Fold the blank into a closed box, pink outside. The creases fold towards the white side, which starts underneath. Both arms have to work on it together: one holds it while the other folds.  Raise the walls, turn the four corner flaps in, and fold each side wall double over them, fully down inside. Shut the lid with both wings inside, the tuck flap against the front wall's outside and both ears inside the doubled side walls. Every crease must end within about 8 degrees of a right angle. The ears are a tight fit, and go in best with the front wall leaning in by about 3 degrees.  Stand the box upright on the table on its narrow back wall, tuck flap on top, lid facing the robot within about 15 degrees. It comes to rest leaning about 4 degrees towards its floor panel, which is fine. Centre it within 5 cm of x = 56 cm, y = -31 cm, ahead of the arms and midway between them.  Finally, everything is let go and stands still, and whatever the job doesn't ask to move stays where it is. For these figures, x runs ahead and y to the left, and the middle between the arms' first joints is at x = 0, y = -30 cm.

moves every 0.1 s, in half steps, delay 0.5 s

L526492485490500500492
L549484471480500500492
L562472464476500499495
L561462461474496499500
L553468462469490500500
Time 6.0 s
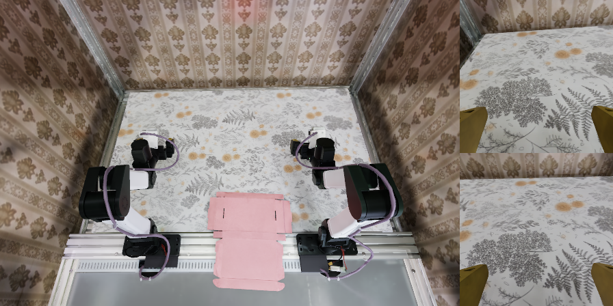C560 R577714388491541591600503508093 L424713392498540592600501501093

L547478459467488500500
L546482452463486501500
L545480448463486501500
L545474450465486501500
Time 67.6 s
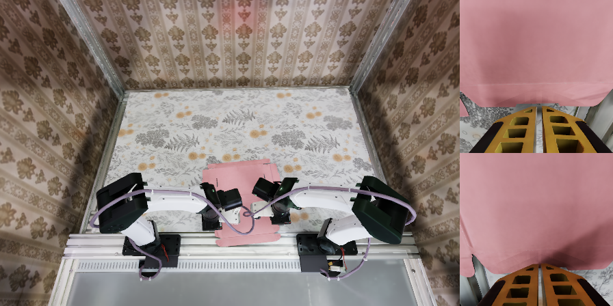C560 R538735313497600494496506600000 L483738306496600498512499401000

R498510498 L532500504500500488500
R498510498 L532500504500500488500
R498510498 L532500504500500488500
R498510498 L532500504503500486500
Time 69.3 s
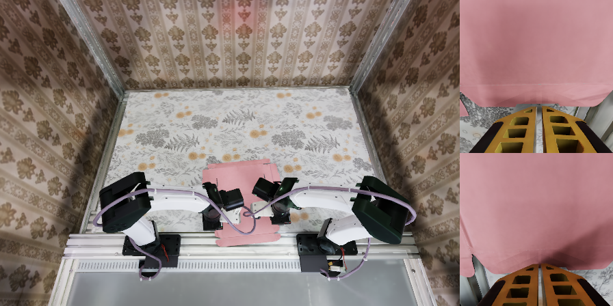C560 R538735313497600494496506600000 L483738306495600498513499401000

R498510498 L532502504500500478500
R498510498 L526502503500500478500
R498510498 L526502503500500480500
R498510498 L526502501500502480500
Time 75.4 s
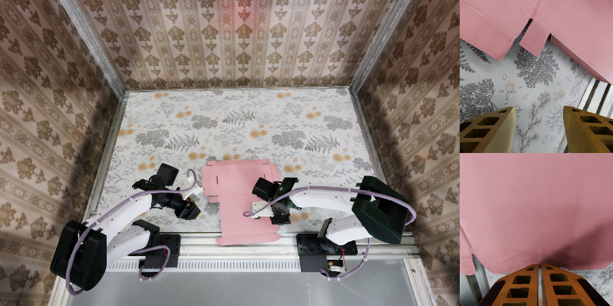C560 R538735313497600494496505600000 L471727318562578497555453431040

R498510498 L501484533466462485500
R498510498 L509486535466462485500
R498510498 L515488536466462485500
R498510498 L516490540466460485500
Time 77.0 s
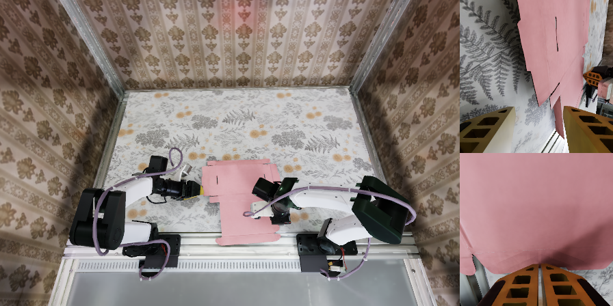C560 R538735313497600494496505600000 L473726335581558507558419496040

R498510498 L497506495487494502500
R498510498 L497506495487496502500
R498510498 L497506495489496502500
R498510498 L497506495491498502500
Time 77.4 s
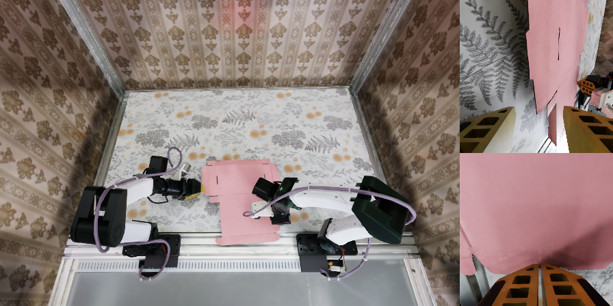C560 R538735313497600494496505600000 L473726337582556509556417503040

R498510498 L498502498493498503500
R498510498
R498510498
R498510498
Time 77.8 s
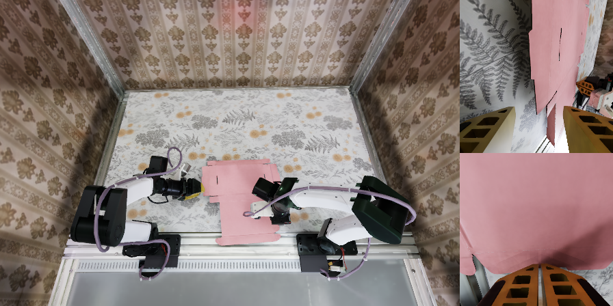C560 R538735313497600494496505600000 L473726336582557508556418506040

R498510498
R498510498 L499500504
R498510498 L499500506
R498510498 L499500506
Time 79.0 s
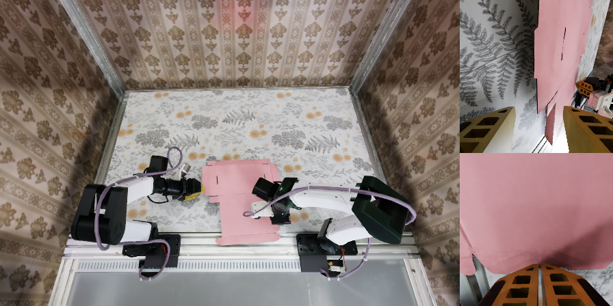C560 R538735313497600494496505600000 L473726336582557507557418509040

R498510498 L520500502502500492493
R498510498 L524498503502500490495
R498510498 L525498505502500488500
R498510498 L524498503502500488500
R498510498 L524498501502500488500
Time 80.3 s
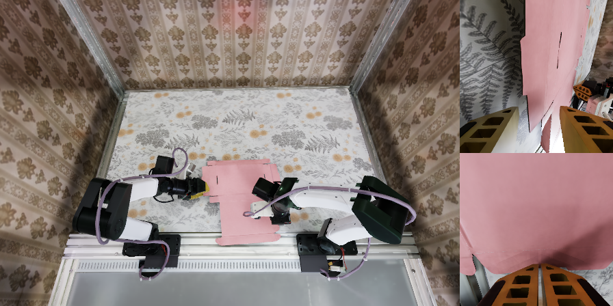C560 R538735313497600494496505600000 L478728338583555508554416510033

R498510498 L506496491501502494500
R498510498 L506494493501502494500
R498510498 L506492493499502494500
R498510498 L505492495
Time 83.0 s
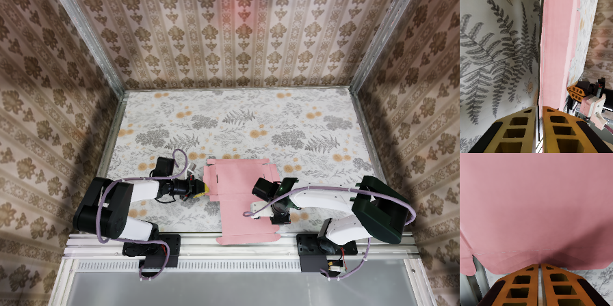C560 R538735313497600494496506600000 L479726338586550509550414509001

R558448516491512504500 L498484518505494505500
R561446512487510505500 L502466519505496505500
R566446526483522511530 L506450520505496505500
R559450532483526515530 L509442524503494505500
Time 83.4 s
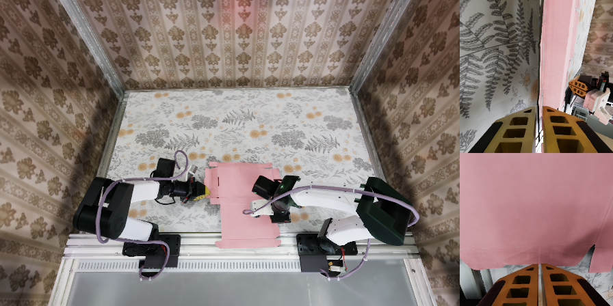C560 R539730316494600494501506600000 L481726335587548505548413509001

R551460529480526516519 L510442522499492506500
R545464528480524516500 L508444520496492507500
R541468527478524518500 L505434524494492507500
R540470526480524518500 L504422529494492507500
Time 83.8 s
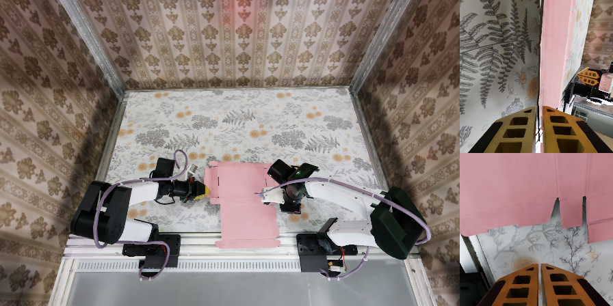C560 R550723323489599492519510598019 L481721336588548506547412506001

R526474513483516515500 L501436527494492507500
R524472513485516515500 L500434522494494509500
R525470515482520517500 L498432518492494509500
R524474513485520515500 L498440518494494509500
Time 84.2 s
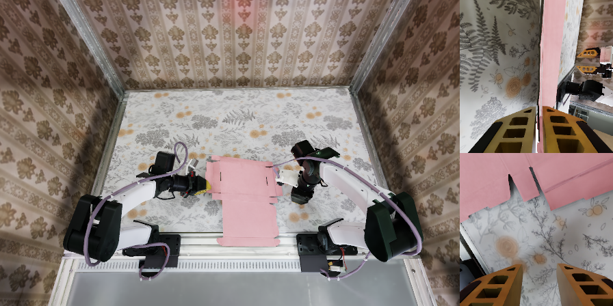C560 R558719331481597488536518592029 L483712337588547505547412505001

R525474515484522517500 L500430520496494507500
R523472515482522519500 L498426518496496507500
R522472513485520515500 L498436518496496507500
R521470517484522517500 L500432518496496507500
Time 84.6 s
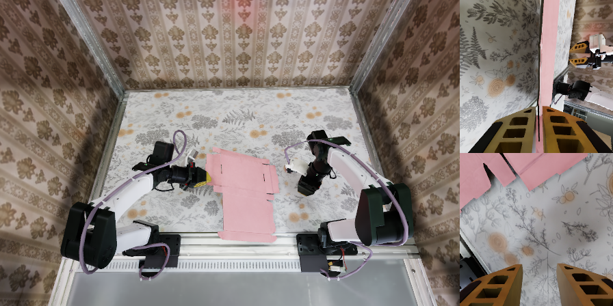C560 R564717337473595486547526584029 L484701340588548505548412507001

R523468515482524519500 L499434516494496507500
R520472512484522517500 L500444518494496507500
R512480513482526519500 L498444520496496507500
R500484508480530520500 L496446518494496507500
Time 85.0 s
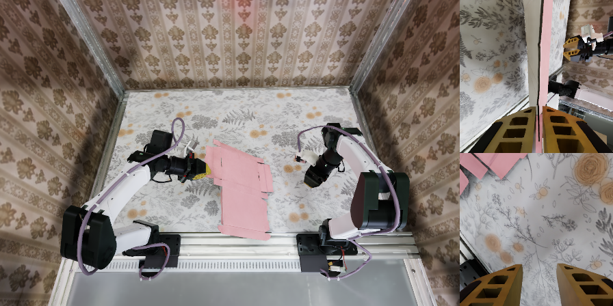C560 R570715344466593486558533575029 L485689342588548505548412507001

R501486516477538522500 L496434520496496507500
R503488523477544522500 L496426522499496506500
R503486525477546524500 L494428521499498506500
R501486527477548524500 L494430519497498505500
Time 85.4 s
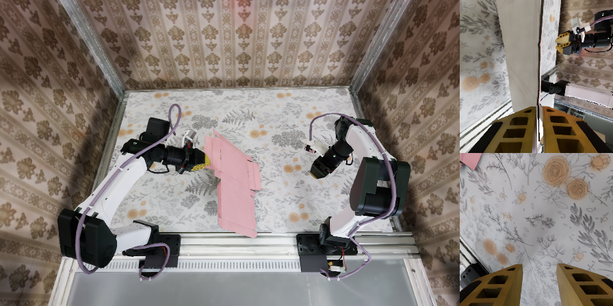C560 R575713349459590487564539566029 L485679344587548504548413508001

R499486524477546524500 L492436519495496505500
R498484520477542522500 L492442517495496505500
R497484516480536520500 L493452515497496505500
R499484516480536520500 L493474513497496505500
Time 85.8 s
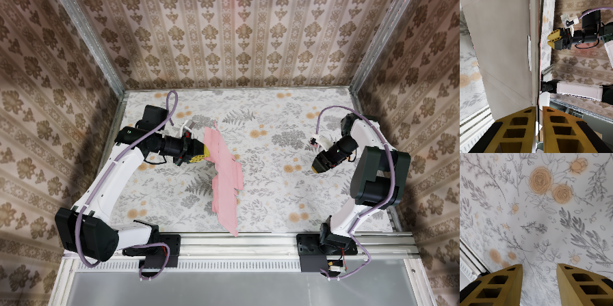C560 R578715356449585489573550547029 L486665346587549504549413507001

R499484514480536520500 L493492513497496505500
R499484514482534519500 L493502513497496504500
R495484505485526515500 L494500517
R495484505487522516500 L496498518
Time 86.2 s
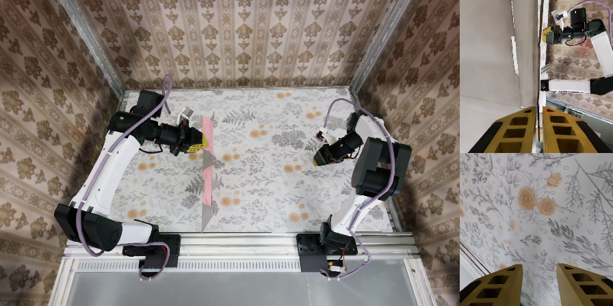C560 R580715361442581494576557530029 L485655347587549504549413508001

R496484507487522516500 L496498518
R500486512487524516500 L497498516
R500486512487524516500 L498498512
R500486510487524514500 L498498508
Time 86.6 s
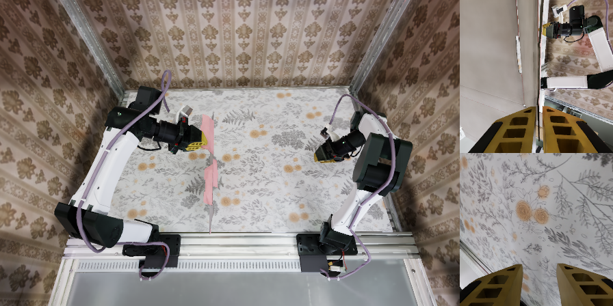C560 R581716363438578497577562517029 L485655347586550502550414510001

R499486506491518513500 L499500506
R498486502494512511500 L499500504
R498486502496508509500
R496486501496506507500
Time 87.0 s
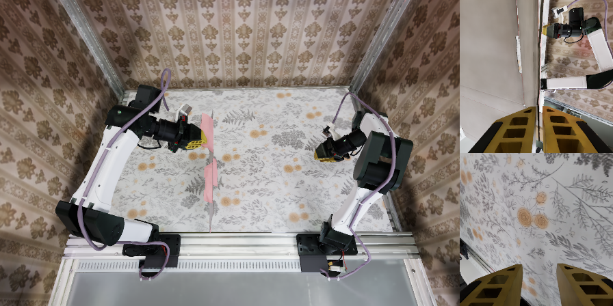C560 R582716366435576500575565507029 L485655348586550503550414510001

R498486500496506507500
R498486500496506507500
R498488498496504507500
R497492495495504505500
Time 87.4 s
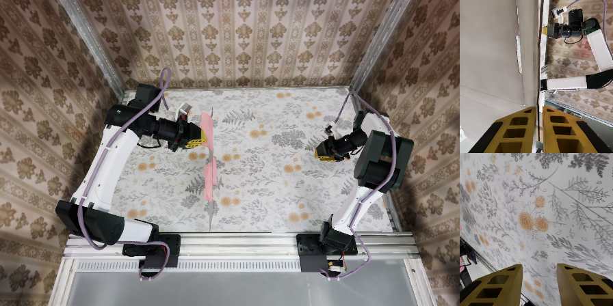C560 R582716366433575501575566503029 L485655349586551504550414510001

R495496493495502503500
R495498493
R497498495
R499500496
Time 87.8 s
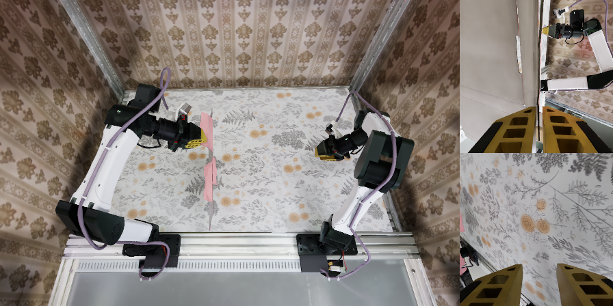C560 R582715367432574503574568502029 L485655349586551504550414510001

hold
hold
hold
L493512493
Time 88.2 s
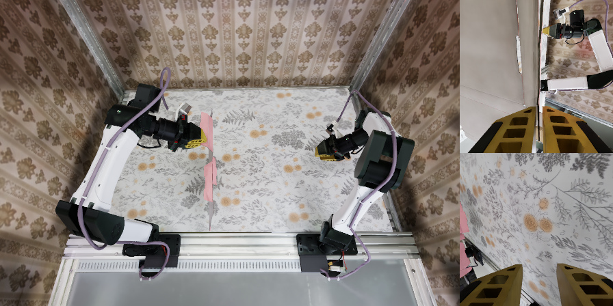C560 R582714367431573502573569500029 L485655349586551504550414510001

L487526485503500496500
L480538476503500495500
L480542467506500491500
L482532466511502488500
L485526464513504484500
L513514476513506488500
L540506486509506494500
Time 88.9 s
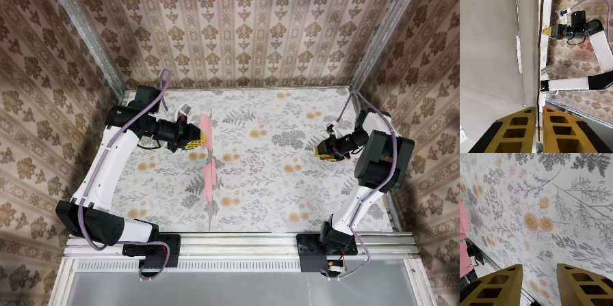C560 R582714366431572502572569499029 L483659348585552504551415513001

L560498496506506499500
L565502501502500502500
L560508508499494506500
L558512514498492508500
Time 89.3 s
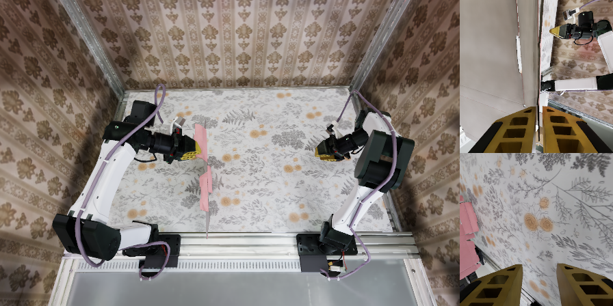C560 R582714366431572502572569499029 L479665344586550508549414511001

L567518520498490512500
L577522524497490514500
L584518527501488515500
L586512528502488513500
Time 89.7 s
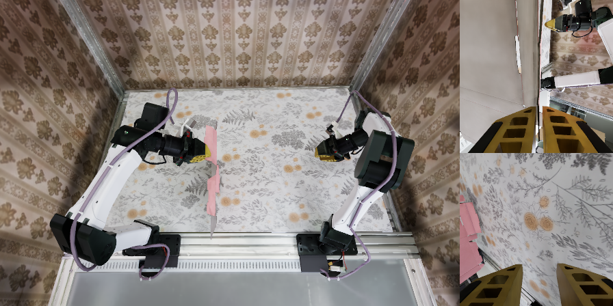C560 R582715366431572502572569499029 L489664342586550504550414505001

L582514529503488513500
L580518530503486513500
L578522530503486515500
L576524528503488515500
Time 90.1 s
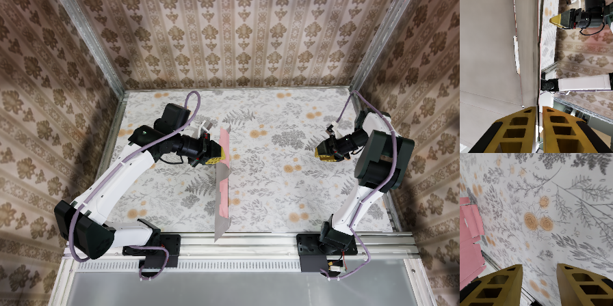C560 R582715366431572502572569499029 L501669341582557501557418507001

L572528527505488513500
L567534524505490513500
L565538521503490513500
L567538524503490513500
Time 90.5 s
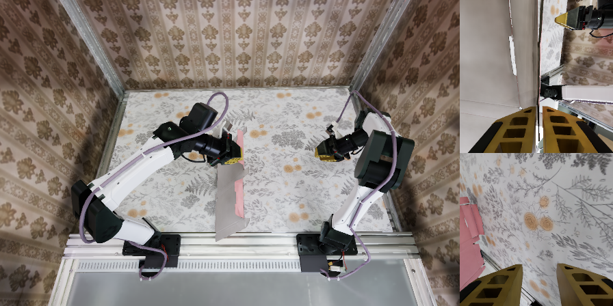C560 R582715366431572502572569499029 L514673343577564501564424507001

L565542521503490513500
L565542521503490513500
L560548518504490511500
L556552517504490511500
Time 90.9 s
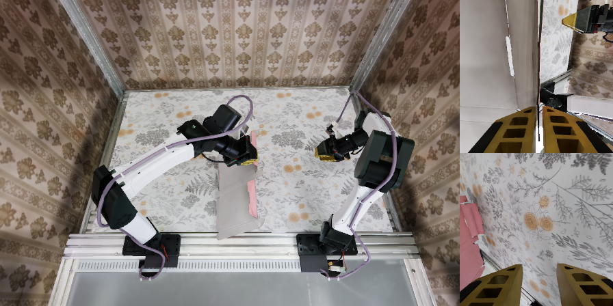C560 R582715366431572502572569499029 L527680344570571500571430508001

L548554516504492511500
L542548515504492509500
L536540515503492507500
L526524513504492503500
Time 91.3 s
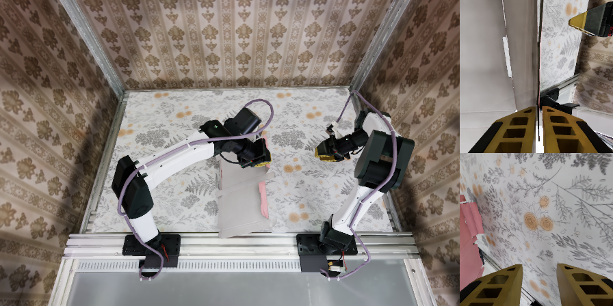C560 R582715366431572502572569499029 L535686345566575501575435508001

L524520513504492501500
L524518511504494501500
L525520509504494503500
L525522509504494503500
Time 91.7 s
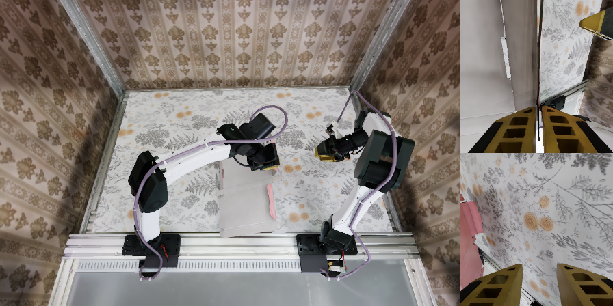C560 R582714366431572502572569499029 L541695346561579501579439508001

L523520507504494503500
L521518506504494503500
L523518509504494503500
L519516508
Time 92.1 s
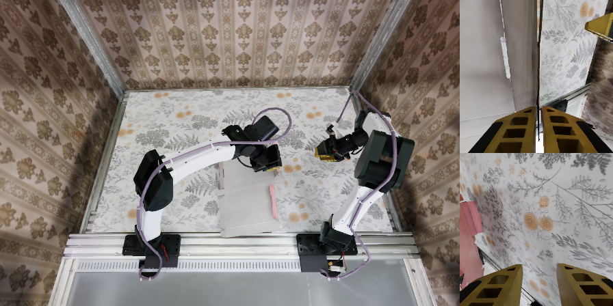C560 R582714366431573502573569499029 L543697347560580502580440509001

L513514507
L509510504
L509508504
L509508504
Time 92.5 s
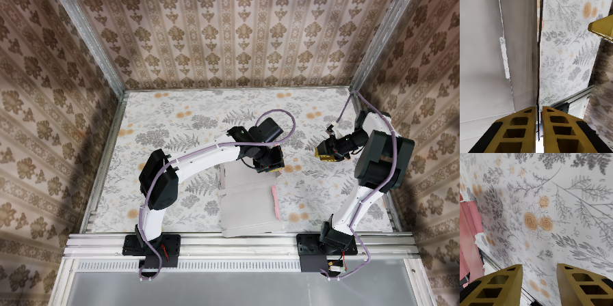C560 R582714366431573502573569499029 L545699347558581502581442509001

L509508504
L507508504
L505506503
L504502503
hold
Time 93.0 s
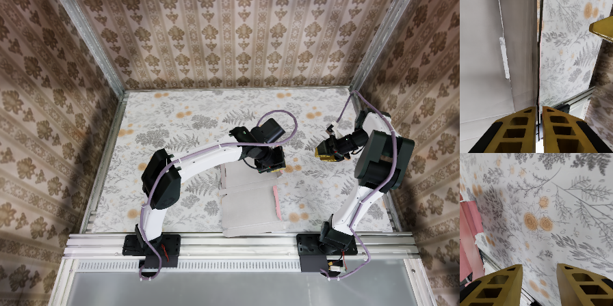C560 R582714366431573502573569499029 L546700347558581503581442509001

hold
hold
hold
hold
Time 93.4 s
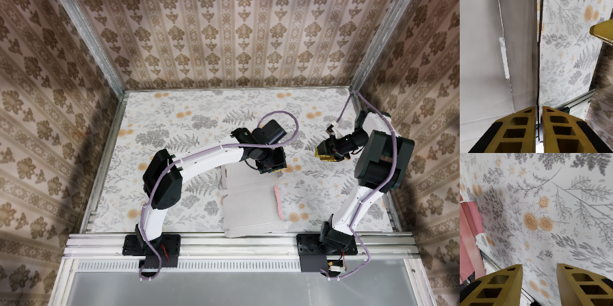C560 R582714366431573502573569499029 L547701348558582504581442510001

R507496507 L510522500500502502500
R516492513 L523542498499502506500
R524490521 L533560499498502508500
R530488524 L536564501498500510500
R531494520495498503500 L530560502500498510500
R528502514489496506500 L525554505500498508500
R517506506489496506500 L523552507500498510500
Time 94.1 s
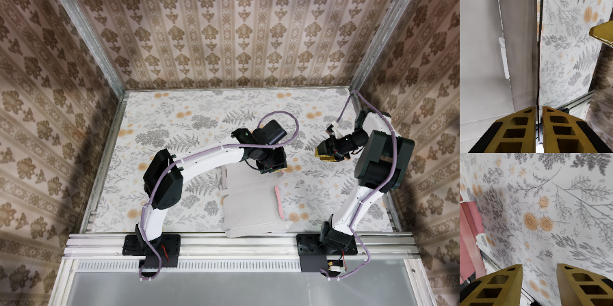C560 R583714367432573503573568500029 L549705348557582504582443510001

R509508498489496506500 L523554507500498510500
R502508490489496506500 L517552506500498510500
R502508492491496504500 L508550502500498512500
R503510496493496505500 L504542501500498512500
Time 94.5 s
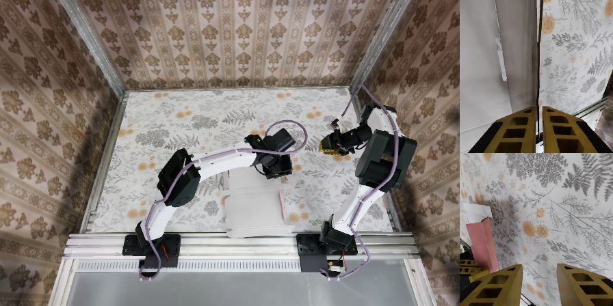C560 R587711372433574506574567501029 L554717347551586503585449510001

R503510496493498505500 L504534503500498510500
R503510496493498505500 L500528500498498510500
R503506496 L494526499498498510500
L492524498498498510500
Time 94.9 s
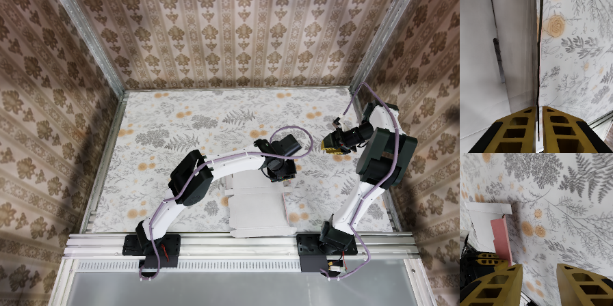C560 R588711372432574505574568501029 L557726348547588503587453510001

L488524498498500510500
L491524496498500510500
L491526496496500509500
L491526496498500510500
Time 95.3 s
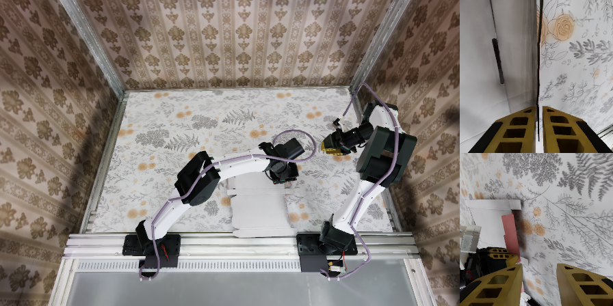C560 R588712371431572502572569499029 L559729349546589504588454510001

L489522496496500509500
L486520497496498509500
L485516495496500507500
L485516495496500507500
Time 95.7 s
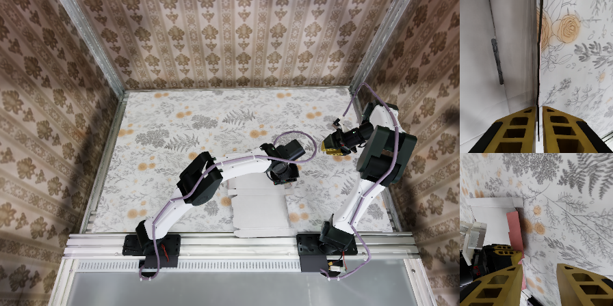C560 R588712371431572502572569499029 L560731349545589504589455510001

L483514494498500508500
L483514494498500508500
L485514495498500508500
L485514495496500507500
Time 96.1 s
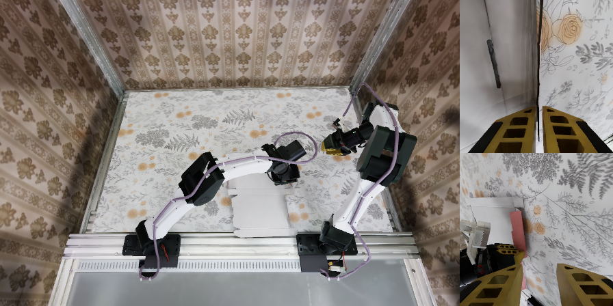C560 R588712371431572502572569499029 L561732349545589504589455510001

L485514495496500507500
L485514495496498507500
L485514495496498507500
L487512495499500506500
L490510498
L493508496
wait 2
L504496501
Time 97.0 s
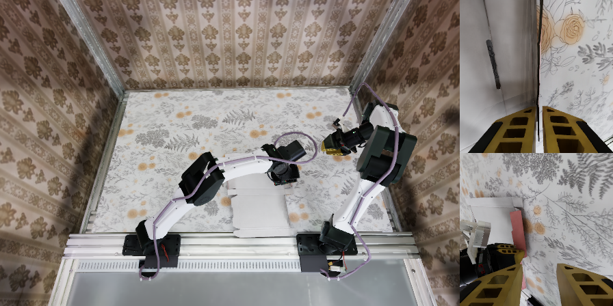C560 R588712371431572502572569499029 L560733349544590504589456510001

L504496501
L504496501
L504496501
L504496501
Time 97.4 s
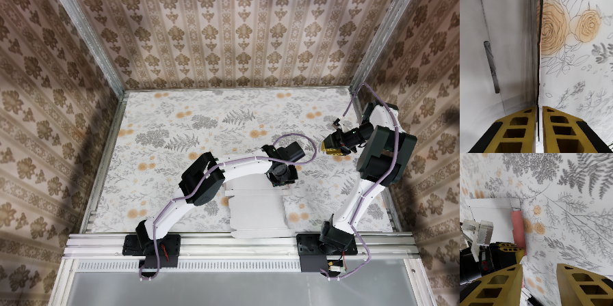C560 R588712371431572502572569499029 L558735348541591503590459511001

L504496501
L504496501
L504496501
L503492505
L502490511
L499490524498500498500
L499490536499500496500
L499490545499500494500
L497490546500500492500
L500488541500502492500
L507488526500504492500
L510486520500504492500
L510488520498504491500
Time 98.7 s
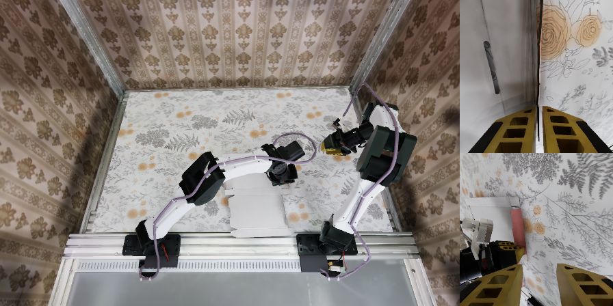C560 R588712371431572502572569499029 L557735352541591504590459512001

L509488524498504491500
L507488528498504491500
L505488527498504491500
L507488518497504493500
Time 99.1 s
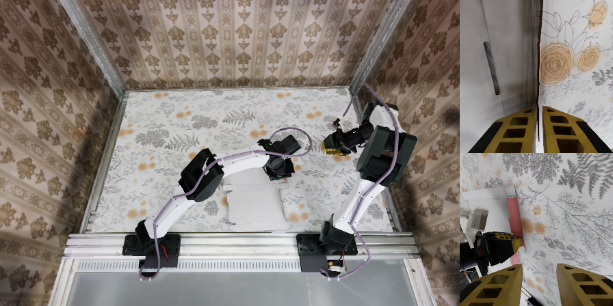C560 R588712371431572502572569499029 L556735355542591504590458513001

L508488512499504494500
L509488506499504494500
L509488504499504494500
L509488504499504494500
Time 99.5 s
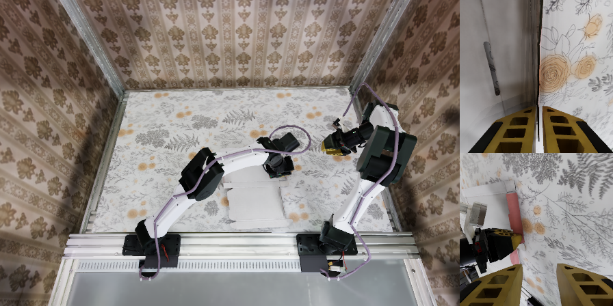C560 R588712371431572502572569499029 L556735358543590504589457513001

L509488504499504494500
L507488504499504494500
L507488504499504494500
L505490503
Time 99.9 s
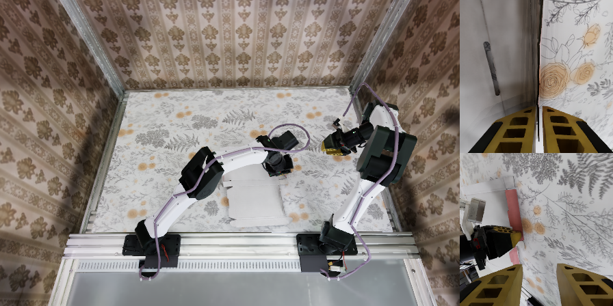C560 R588712371431572502572569499029 L556735359543590504589457513001

L505492503
L506494501
L504496501
L504498501
hold
